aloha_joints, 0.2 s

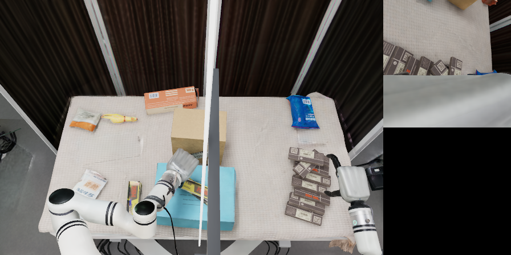R joints 8 -62 5 -91 -86 83 -5, 365 -401 202, 48 51 -71, 83 1 56, 106, tips -24 62 142, -31 155 142, -31 76 88, -43 78 70, -59 76 60. L joints -48 -97 -47 -128 0 78 120, 360 60 168, -5 -9 -99, 88 -47 0, 59, tips 0 83 130, 17 130 150, 19 75 87, 34 77 76, 49 78 63. Camera -33 17 1200, 49 2 -87, 3 -100 -1
[-0.842, -1.692, -0.816, -2.234, -0.003, 1.363, 2.100, 0.57, 0.000, 0.083, 0.130, 0.017, 0.130, 0.150, 0.019, 0.075, 0.087, 0.034, 0.077, 0.076, 0.049, 0.078, 0.063, 0.136, -1.084, 0.093, -1.589, -1.494, 1.452, -0.089, 1.00, -0.024, 0.062, 0.142, -0.031, 0.155, 0.142, -0.031, 0.076, 0.088, -0.043, 0.078, 0.070, -0.059, 0.076, 0.060]

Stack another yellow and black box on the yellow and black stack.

[-0.896, -1.790, -0.798, -2.238, 0.053, 1.513, 2.080, 0.64, 0.000, 0.083, 0.129, 0.017, 0.129, 0.150, 0.019, 0.075, 0.087, 0.034, 0.077, 0.076, 0.049, 0.078, 0.063, 0.136, -1.084, 0.093, -1.589, -1.494, 1.452, -0.089, 1.00, -0.024, 0.062, 0.142, -0.031, 0.155, 0.142, -0.031, 0.076, 0.088, -0.043, 0.078, 0.070, -0.059, 0.076, 0.060]
